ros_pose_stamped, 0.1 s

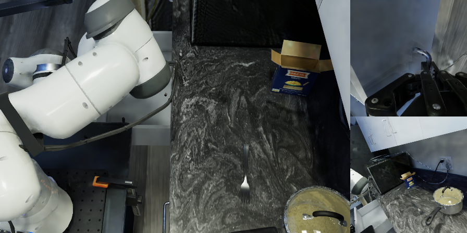R 40 503 -123, 51 37 -77, -83 0 -55, 9. Camera 320 -312 981, 0 54 -84, 100 -1 0
pose: {position: {x: 0.0397, y: 0.5026, z: -0.1234}, orientation: {x: -0.702, y: 0.627, z: -0.072, w: 0.330}}
gripper: {position: 0.0086}

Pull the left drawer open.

pose: {position: {x: 0.0228, y: 0.5041, z: -0.1234}, orientation: {x: -0.699, y: 0.627, z: -0.054, w: 0.339}}
gripper: {position: 0.0000}
